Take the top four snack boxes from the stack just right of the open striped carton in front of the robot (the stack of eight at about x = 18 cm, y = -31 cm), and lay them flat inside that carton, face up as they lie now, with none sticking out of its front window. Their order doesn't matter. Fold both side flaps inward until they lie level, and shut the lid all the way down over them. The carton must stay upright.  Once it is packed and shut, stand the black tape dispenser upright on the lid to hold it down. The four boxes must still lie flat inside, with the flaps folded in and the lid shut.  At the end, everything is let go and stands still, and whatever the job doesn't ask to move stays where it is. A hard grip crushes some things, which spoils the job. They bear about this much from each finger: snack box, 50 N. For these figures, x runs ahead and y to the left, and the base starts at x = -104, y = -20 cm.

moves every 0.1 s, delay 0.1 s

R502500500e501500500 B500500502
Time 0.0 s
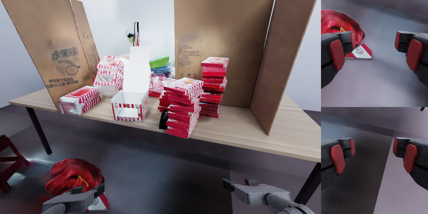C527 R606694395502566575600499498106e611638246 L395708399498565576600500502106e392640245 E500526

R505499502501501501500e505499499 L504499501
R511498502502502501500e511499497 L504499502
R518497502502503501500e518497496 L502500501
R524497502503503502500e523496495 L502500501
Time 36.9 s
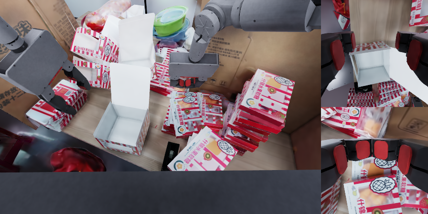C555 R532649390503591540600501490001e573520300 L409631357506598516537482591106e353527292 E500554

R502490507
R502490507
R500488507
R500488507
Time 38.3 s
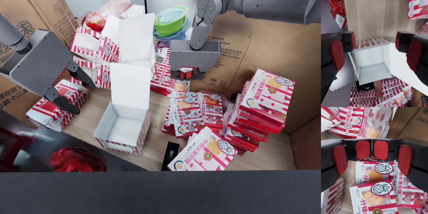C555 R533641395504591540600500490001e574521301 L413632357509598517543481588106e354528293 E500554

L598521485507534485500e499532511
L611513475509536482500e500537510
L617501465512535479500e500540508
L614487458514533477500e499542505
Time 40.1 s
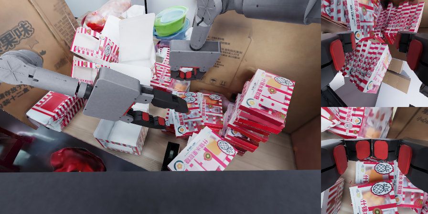C555 R533641395504591540600500490001e574521301 L510621325582557506557418499106e354565298 E500554

L502513500
L502513499
L503513500499499500500
L503514500
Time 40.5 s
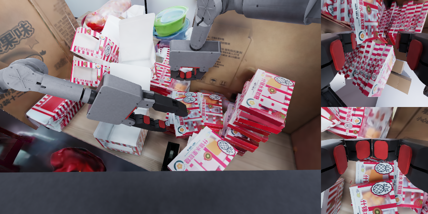C555 R533641395504591540600500490001e574521301 L510626325582557506557418499106e354568298 E500554

L502514500
L502513500
L502513500
L503514500
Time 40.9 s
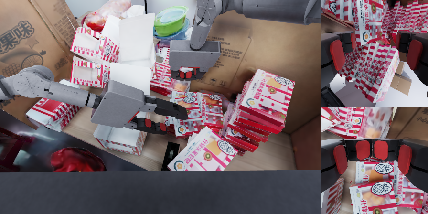C555 R533641395504591540600500490001e574521301 L511633325582557507557418500106e355571298 E500554

L503514500
L505512500
L507511500
L507511501
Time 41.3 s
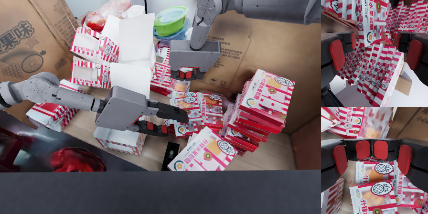C555 R533641395504591540600500490001e574521301 L513639325582557507557418500106e357574298 E500554

L507511500
L508510500
L508509501
L508508501
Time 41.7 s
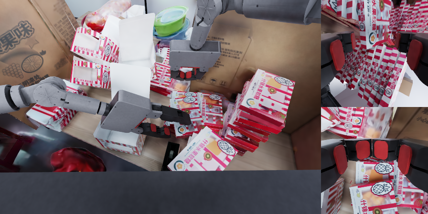C555 R533641395504591540600500490001e574521301 L516643325582557507557418500106e359576299 E500554

L507507501
L507506500
L505504500
L504503500
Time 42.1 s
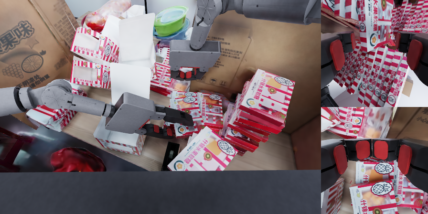C555 R533641395504591540600500490001e574521301 L519646325582557507557418500106e362578300 E500554

L504504501
L505504500
L505503500
L505503500
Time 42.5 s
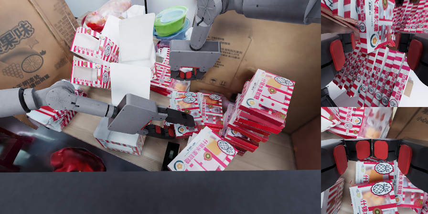C555 R533641395504591540600500490001e574521301 L521648325582557507557418500106e364579301 E500554

L504503501
L503502500
L503502500
L503502500
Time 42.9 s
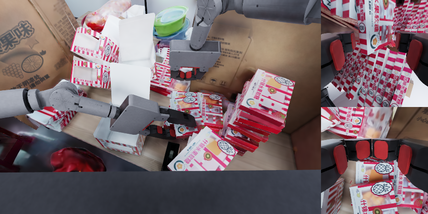C555 R533641395504591540600500490001e574521301 L522649326582557507557418500106e365579301 E500554

L503502501
L503502500
L502501500
L502501500
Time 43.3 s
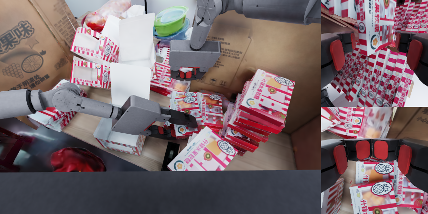C555 R533641395504591540600500490001e574521301 L523650326582557507557418500106e366580302 E500554

L503502501
L504502500
L503501500
L503501500
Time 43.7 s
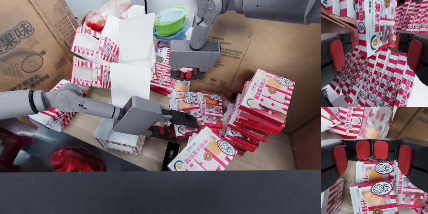C555 R533641395504591540600500490001e574521301 L524651326582557507557418500106e367580302 E500554

L503501500
hold
hold
hold
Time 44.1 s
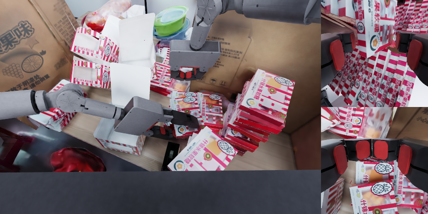C555 R533641395504591540600500490001e574521301 L525651326582557507557418500106e368580302 E500554

hold
L501497500500499500460
L502495500500499500460
L503491500501500500460
L504488500501500500460
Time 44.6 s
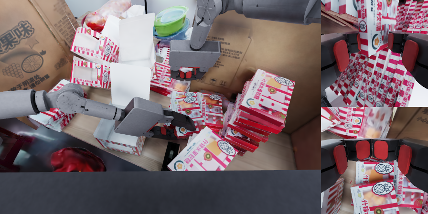C555 R533641395504591540600500490001e574521301 L526651325582557507557418500050e369579303 E500554

L505486500499500500481
L504486500500500500491
L504487499500500500492
L503487500
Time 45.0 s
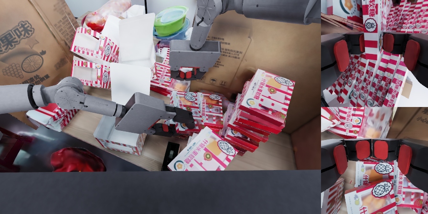C555 R533641395504591540600500490001e574521301 L528645325582557507557418501009e370575305 E500554

L502486500
L502485501
L502485500
L501485501
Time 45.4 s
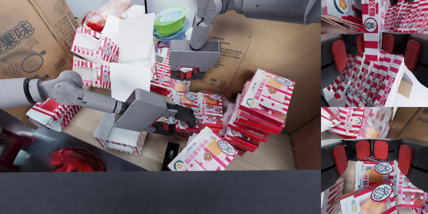C555 R533641395504591540600500490001e574521301 L528641325581558507558418501005e370572306 E500554

L500485502
L499485503
L499485503
L499486502
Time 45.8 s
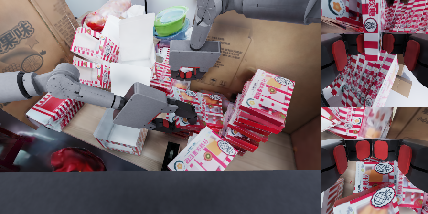C555 R533641395504591540600500490001e574521301 L528635326581558507558418500005e370568306 E500554

L499486502
L499485503
L498485503
L498485503
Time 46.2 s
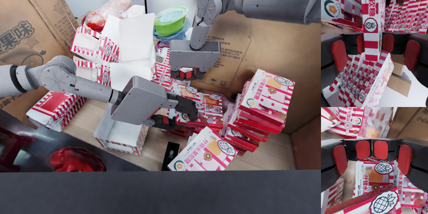C555 R533641395504591540600500490001e574521301 L528630326581558507558418500005e370566307 E500554

L499486503
L500491501
L500497500
hold
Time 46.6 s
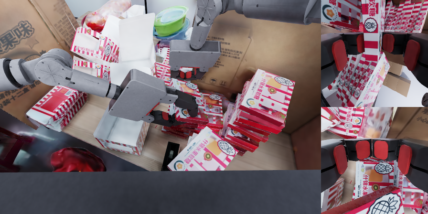C555 R533641395504591540600500490001e574521301 L527625327582557507558418500004e370563307 E500554

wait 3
L498497500500499501497e499496500
L490493501499498502497e496489499
L480488504499496504497e491480498
L472483508498493506497e489473496
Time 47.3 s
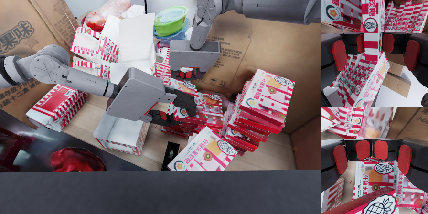C555 R533641395504591540600500490001e574521301 L524624328580560508560420502004e368560307 E500554

L467480511499491507497e488469494
L465480513500489506497e487469492
L467481514501489505497e487472491
L472484513502491504497e491477492
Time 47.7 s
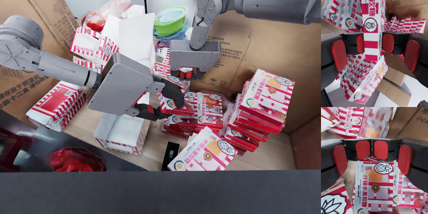C555 R533641395504591540600500490001e574521301 L511616332573566518565425512004e363549304 E500554

L482489509502494503497e495486495
L493495504e499494498
L499499501
hold
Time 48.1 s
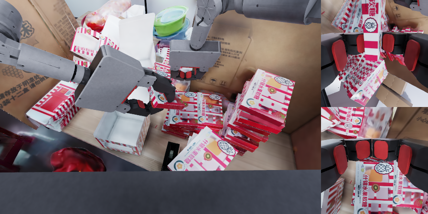C555 R533641395504591540600500490001e574521301 L505613335569569524567427516004e361544303 E500554

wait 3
L499501499499500500497e501500500
L498507495497499502497e504498502
L495514491496497505497e510495505
L491520487495495507497e514492506
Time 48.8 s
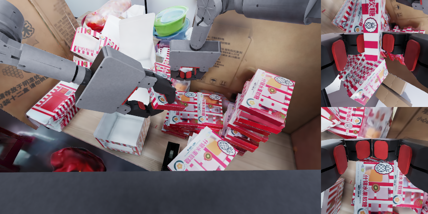C555 R533641395504591540600500490001e574521301 L504615334567570523568429519004e363543303 E500554

L487524486494494509497e517490507
L483527486494492510497e521488507
L478529487494490512497e523486507
L472527491496488513497e526485507
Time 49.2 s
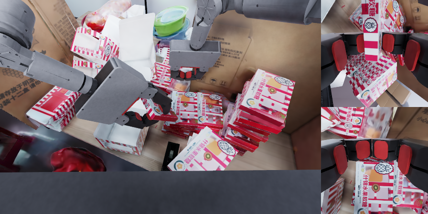C555 R533641395504591540600500490001e574521301 L498626328555581523574441533004e370539306 E500554

L469524495498486513497e527485506
L466520501500485512497e527485504
L465515505502485511497e526485503
L465509509504484510497e527486502
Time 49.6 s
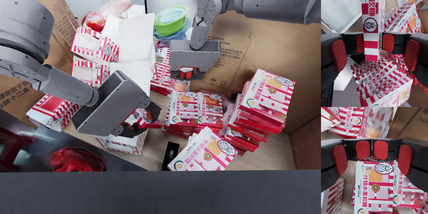C555 R533641395504591540600500490001e574521301 L485635327534589530574455550004e382533308 E500554

L467504511505484509497e527487501
L470500513506486507497e524488499
L474497513506488506497e520489499
L479495512506490504497e517492499
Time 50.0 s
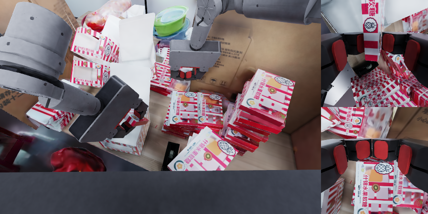C555 R533641395504591540600500490001e574521301 L472637331516590542567459562004e392528308 E500554

L485494509505492503497e513494499
L491496506503495502497e508496499
L497498502e502498499
hold
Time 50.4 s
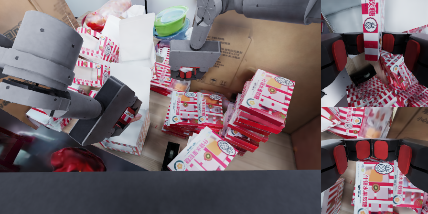C555 R533641395504591540600500490001e574521301 L467635335508587548562458566004e397526308 E500554

hold
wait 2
L500506500
L500512500
L500513501
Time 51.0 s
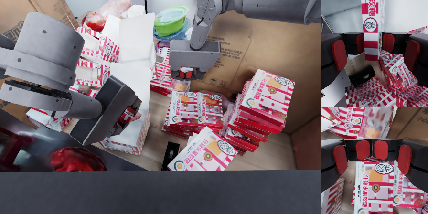C555 R533641395504591540600500490001e574521301 L467636336507587549562458566004e398526308 E500554

L500513500
L502513500
L503513499e503512504
L503513499e503513505
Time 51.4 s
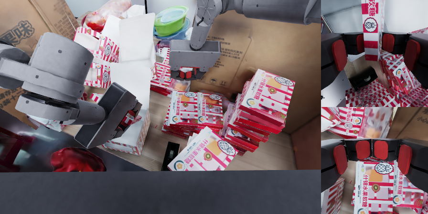C555 R533641395504591540600500490001e574521301 L467642335507587549562458566004e399530309 E500554

L503513499
L504513499
L505513499
L505512500
